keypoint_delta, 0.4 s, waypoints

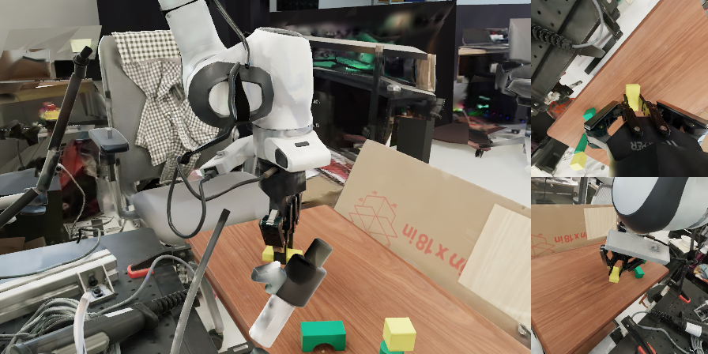R 29 410 684, 1 100 0, 33 0 94, 28. Camera 479, 0 38 93, 100 0 0

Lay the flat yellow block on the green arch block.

R533494410512500525481501474
